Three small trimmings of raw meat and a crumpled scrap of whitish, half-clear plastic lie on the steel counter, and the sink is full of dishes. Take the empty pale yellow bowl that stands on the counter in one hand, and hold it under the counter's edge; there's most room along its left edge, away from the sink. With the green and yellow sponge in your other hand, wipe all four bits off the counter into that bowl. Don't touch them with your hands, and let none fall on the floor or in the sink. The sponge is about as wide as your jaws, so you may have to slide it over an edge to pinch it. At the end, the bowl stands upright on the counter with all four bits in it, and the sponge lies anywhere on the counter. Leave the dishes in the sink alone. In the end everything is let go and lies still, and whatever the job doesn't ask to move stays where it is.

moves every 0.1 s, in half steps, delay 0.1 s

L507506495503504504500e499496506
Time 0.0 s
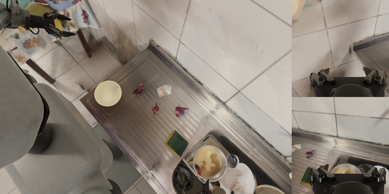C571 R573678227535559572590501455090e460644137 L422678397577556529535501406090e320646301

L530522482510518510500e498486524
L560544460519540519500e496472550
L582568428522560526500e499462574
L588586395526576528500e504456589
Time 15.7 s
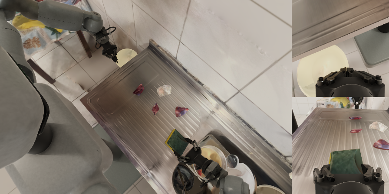C571 R543732268443559557569496572077e544631166 L463752388532589469410519460004e375629383

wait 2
R501498514e505500507
R501492553497506501490e517498523
R500484602497510501490e533496545
R491476638496510498490e548488567
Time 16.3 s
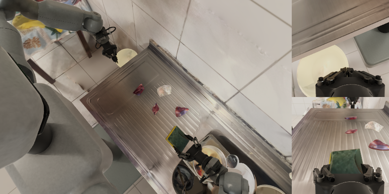C571 R545731275446560559572497569077e546630169 L463752388532589469410519460004e375629383

R487478650490510493490e555476584
R483480645484508487490e552464596
R484482627481508481490e548450601
R489488601479508475490e537438600
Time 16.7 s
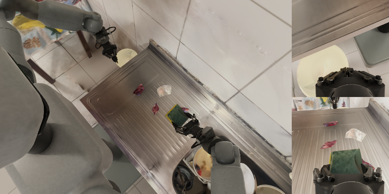C571 R545728304457569559580499560077e555625184 L463752388532589469410519460004e375629383

R497494569477506472490e525432593
R508496541477504472490e515436581
R510494524484502475490e506446560
R508496511491500484490e502464538
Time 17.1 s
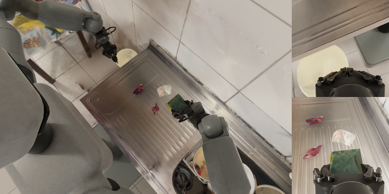C571 R547727316476584549583492555077e560614200 L463752388532589469410519460004e375629383

R501500503495498493490e501484519
hold
hold
hold
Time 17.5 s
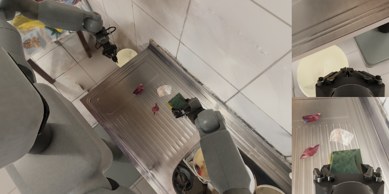C571 R547727317480586546583490555077e560610204 L463752388532589469410519460004e375629383

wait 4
R492516502500504500490
R484528505500506500490
R475530505
R479522509
R477510522
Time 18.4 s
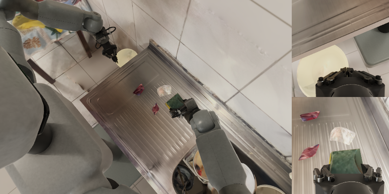C571 R545731318482587547584489553077e561612207 L463752388532589469410519460004e375629383

R472504530
R460502544
R449502552
R446504553
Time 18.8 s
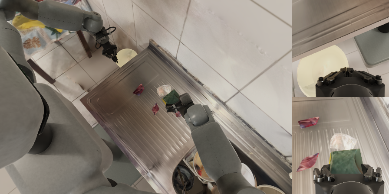C571 R540732325482586547585489552077e562612214 L463752388532589469410519460004e375629383

R445504552
R446504555
R446504555
R446504553
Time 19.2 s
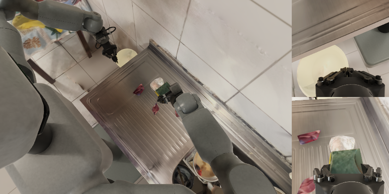C571 R530731336482586547584489553077e562613226 L463752388532589469410519460004e375629383

R446504555e490496574
R446504555498498504490e486492577
R446504553
R447502556
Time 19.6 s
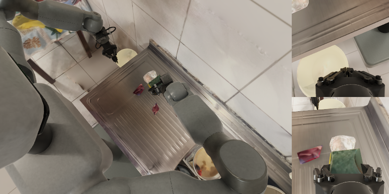C571 R521732347481586547584490553077e561614240 L463752388532589469410519460004e375629383

R445504552
R446504553e474496573
R446504555e471492575
R448504554
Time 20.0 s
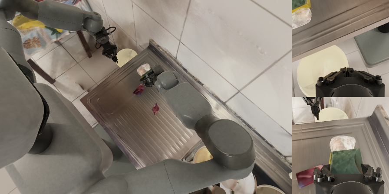C571 R512732358480586547585491552077e557614252 L463752388532589469410519460004e375629383

R446504553
R446504555
R444504554
R455502542
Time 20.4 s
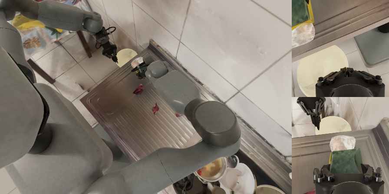C571 R503732369481586546584490553077e552615264 L463752388532589469410519460004e375629383

R465504531e477502538
R472504526e478502532
R475502525
R483502514e494516511 Le498500499
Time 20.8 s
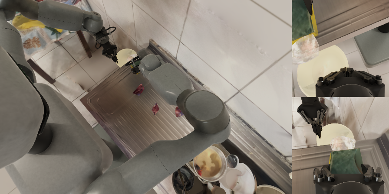C571 R496732376480586546584490553077e547617271 L463752388532589469410519460004e375629383

R482502517
R487502511e500522504 Le498500499
R483502514
R488502509e500520504 Le498500499
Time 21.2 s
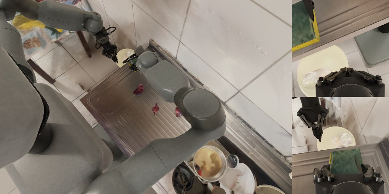C571 R494732379481587546584490554077e546619273 L463752388532589469410519460004e375629383

R492502507
R504480493
R514458483
R515464490
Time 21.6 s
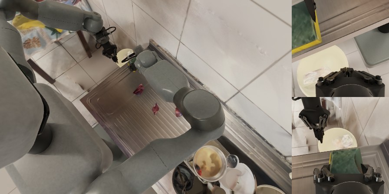C571 R493730378480587546584491554077e547620273 L463752388532589469410519460004e375630383

R509482500e500478496
Re496486503
hold
hold
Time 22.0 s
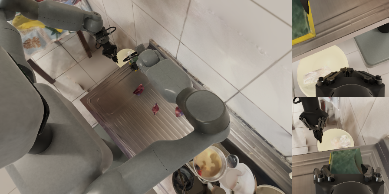C571 R495727378481587546584491553077e548616271 L463752388532589469410519460004e375630383

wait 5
R501500494e502498496
R506502476503504499490e509492482
R516504449504510497490e519484465
R525506420503514499490e528476447
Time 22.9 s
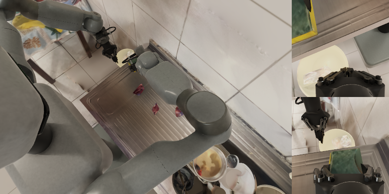C571 R494727375481586548585490552077e549615269 L463752388532589469410519460004e375630383

R526502398504518500490e533470431
R529500375503524499490e534468421
R523496356499528502490e531468412
R518490348498530504490e528470410
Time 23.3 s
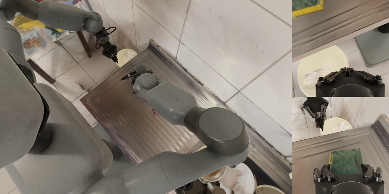C571 R499727354489584553592488538077e554609256 L463752388532589469410519460004e375630383

R515486347496530503490e523474410
R508486350495530502490e518480416
R502484369494526503490e513484430
R497486396494520503490e508488443
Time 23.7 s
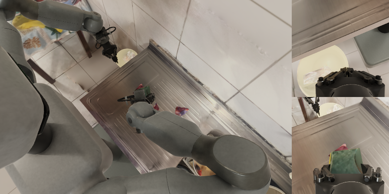C571 R501724325499585552598490517077e558605241 L463752388532589469410519460004e375630383

R501490439497514501490e506494464
R500496475e501500485
R503500495
hold
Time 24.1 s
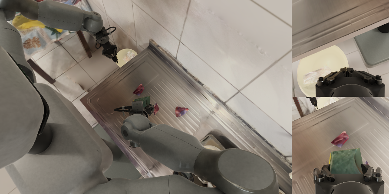C571 R501723314503586550599491510077e559603234 L463752388532589469410519460004e375630383

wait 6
R508506507500492500490 L496500495
R514514512500482500490 L490500493
R524516515500482500490 L491500491
R525516516498484499490 L491500491
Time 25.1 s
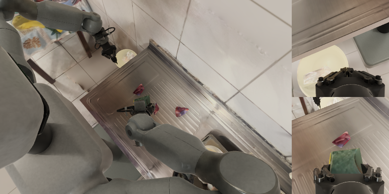C571 R502725315497586550598492519077e559603232 L462752387532589469410518460004e374630382

R525516518499484497490 L491500491
R525514518501482498490 L490500490
R522516514500482500490 L491500491
R525516516499482497490 L491500491
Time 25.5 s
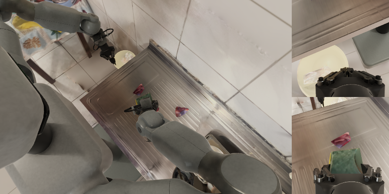C571 R505728318490586549595492532077e559602231 L460752385532589469410518460004e371629381

R525516516499482497490 L491498491
R512516516501490498490 L488498489
R501518514 L487500486
R485514515 L487500486
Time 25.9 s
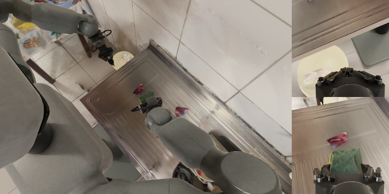C571 R509731322487586549591491540077e559601232 L457752383532589469410518460004e369629380

R480506524 L491500488
R479500527 L491500491
R480502525 L495500493
R480504525501498503490 L496500495
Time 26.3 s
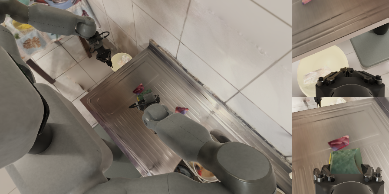C571 R506732326487586549591491540077e559603237 L455752381532589469410518460004e366629379

R480504525 L497500496
R480504525503500504490 L496500495
R480502525 L496500495
R479504523504498502490 L496500495
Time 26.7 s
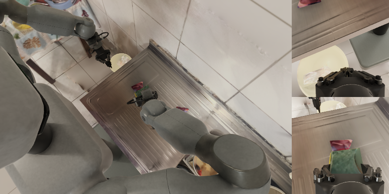C571 R503732331486585550592492539077e558605242 L454752380532589469410518460004e365629378

R482502520
R482504520
R480502524501500503490
R478504524503500504490
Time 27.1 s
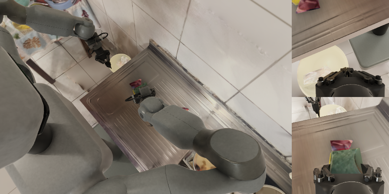C571 R500732336485584552592492539077e558607246 L454752379532589469410518460004e364629378

R478504524
R478504524504498502490
R479502527
R483504518
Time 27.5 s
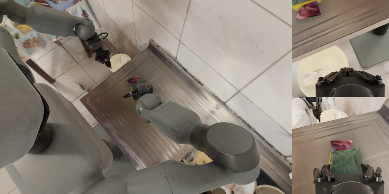C571 R497733341484583554592493539077e557609250 L454752379532589469410519460004e364629378

R482502520503498504490
R479504523
R480504525504500502490
R477504526
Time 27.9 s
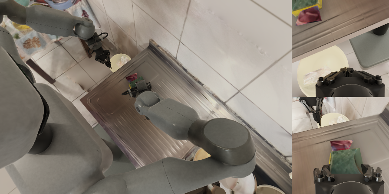C571 R494733345482581556592493539077e556611253 L454752379532589469410519460004e364629378

R476504523503498504490
R477502526
R483504518
R481504519502500501490
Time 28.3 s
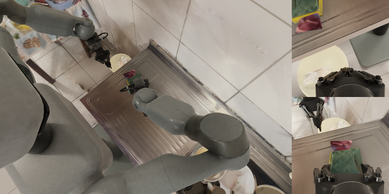C571 R491733350481580557592494539077e555614257 L454752379532589469410519460004e364629378

R480504521504500502490
R476504523e498526512
R478504524503498504490e499528511
R477502526
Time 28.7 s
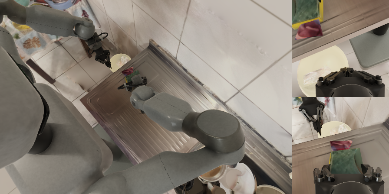C571 R489733354481578559592494539076e555617259 L454752379532589469410519460004e364629378

R478504524503500504490
R480502521
R479504518
R479502523e496528512
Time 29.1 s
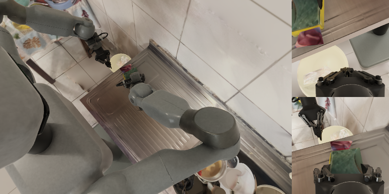C571 R486734359479577560592495538076e554620262 L454752379532589469410519460004e364629378

R482502517e500530504
R483502516
R484502517
R482500520
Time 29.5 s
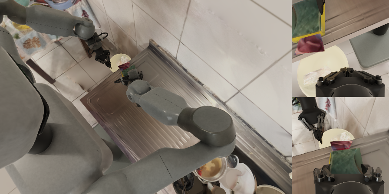C571 R483734363479577560592495538076e553624264 L454752379532589469410519460004e364629378

R482502517e495524509
R483502516e498530504
R483502514
R487502511
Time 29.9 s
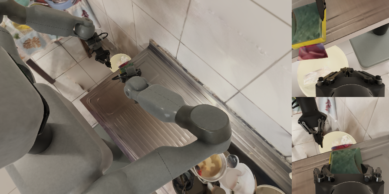C571 R481734366479577560592495539076e552627265 L454752379532589469410519460004e364629378

R489500508
R493496501e504518493
R496494498e508520486
R500492496
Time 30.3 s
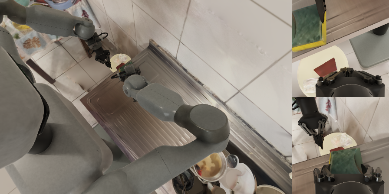C571 R480733368479577560592494539076e552629266 L454752379532589469410519460004e364629378

R500490496
R500490496
R500488496
R500488496e507508488
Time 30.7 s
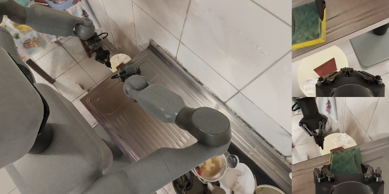C571 R480732367479577560592495539076e553630264 L454752379532589469410519460004e364629378

R502488496e507510488
R499490497
R498492495
R498490495
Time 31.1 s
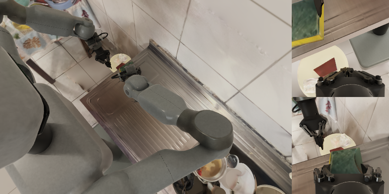C571 R481730366479577560592495539076e554630262 L454752379532589469410519460004e364629378

R502490496
R501490498
R500494500
R498496499
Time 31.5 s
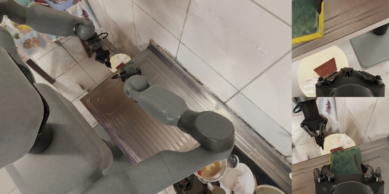C571 R481729365479577560592495539076e555630261 L454752379532589469410519460004e364629378

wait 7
R511500497e504498493
R536498483500498496490e513490471
R574498465499496493490e526480439
R607498440498496492490e534470407
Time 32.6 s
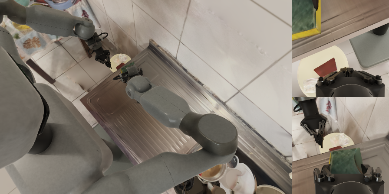C571 R485728363479577560591494541076e557628256 L454752379532589469410519460004e364629378

R635496418497500489490e537464377
R645492396495500488490e531464353
R640490375492500489490e521468334
R632488360490502493490e506474321
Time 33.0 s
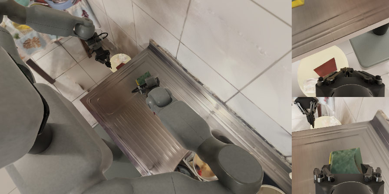C571 R508727345482581556589488545076e562622232 L454752379532589469410519460004e364629378

R610488350491504495490e488482316
R590490351492506498490e470494320
R560492355493506501490e457506331
R540494371492508502490e447516349
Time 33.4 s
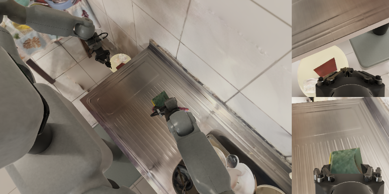C571 R527726316485585550588488546076e560619198 L454752379532589469410519460004e364629378

R520496391494508503490e444522372
R509496416497506505490e446524398
R499498438497506505490e455522423
R501498464e470514454
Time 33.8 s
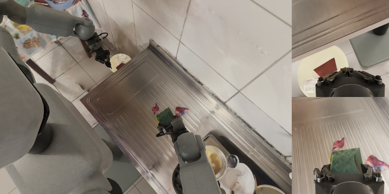C571 R531725295484587547589492544076e550622175 L454752379532589469410519460004e364629378

R499500486e485506481
hold
hold
hold
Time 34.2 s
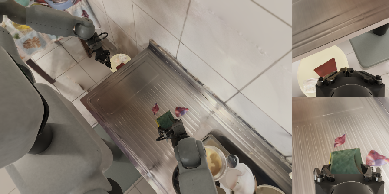C571 R531725292485587547590493543076e548624171 L454752379532589469410519460004e364629378

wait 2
R497522510500498500490
R496544520500496500490
R491544516
R488532509
R481514522
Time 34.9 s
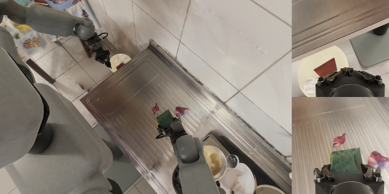C571 R530731295484587547590493544076e552623178 L454752379532589469410519460004e364629378

R476506532e529480556
R465502547e535474578
R459502555
R453500561
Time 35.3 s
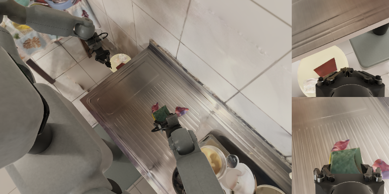C571 R526732303484587547590493543076e557620188 L454752379532589469410519460004e364629378

R462502541
R463504544e518480580
R462504554e518476596
R456502560
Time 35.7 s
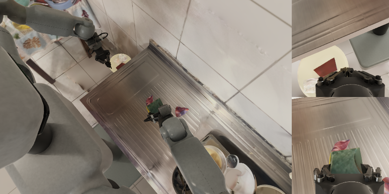C571 R518732313484587547590494543076e561619203 L454752379532589469410519460004e364629378

R467500544
R465502545
R462502554499498502490e501482591
R452502563e495478606
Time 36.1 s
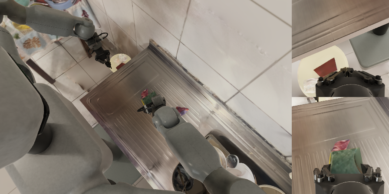C571 R511732323483587547590494543076e563617219 L454752379532589469410519460004e364629378

R470502543
R469500545
R463502555
R454502564e480488596
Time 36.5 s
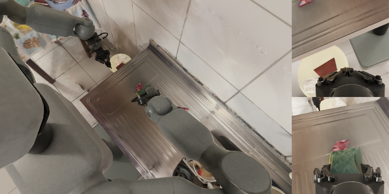C571 R505732333483587547590494544076e562615234 L454752379532589469410519460004e364629378

R465502545e479480577
R467502544
R464502553
R454500564
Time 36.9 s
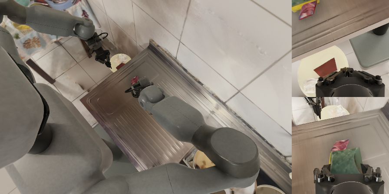C571 R498732343483587547590494544076e558614248 L454752379532589469410519460004e364629378

R465502545e473492563
R465502545e471490562
R464502553
R456500565
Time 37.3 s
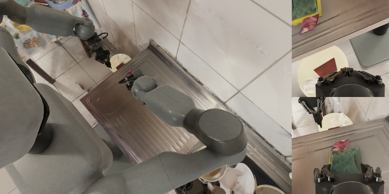C571 R491732353483587547590494544076e554614260 L454752379532589469410519460004e364629378

R463502544
R472502530
R479502527
R477502531
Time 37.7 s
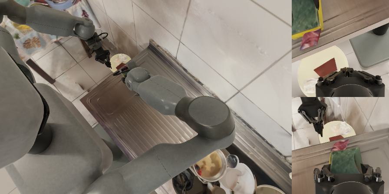C571 R485732361483587547589494544076e549615268 L454752379532589469410519460004e364629378

R477502531
R475502530
R483502518e496522512 Le496500498
R484502517
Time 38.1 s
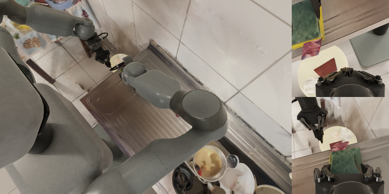C571 R481732367483587547589494545076e546617273 L454752379532589469410519460004e364629378

R490502510e501524503 Le498500499
R494500506
R502480492
R514458483
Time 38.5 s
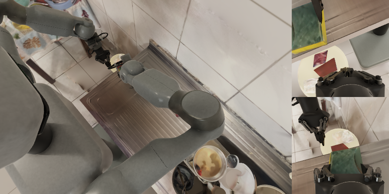C571 R479732368482587546589494545076e547620273 L454752379532589469410519460004e364629378

R515464490
R509484500e500478496
Re496486503
hold
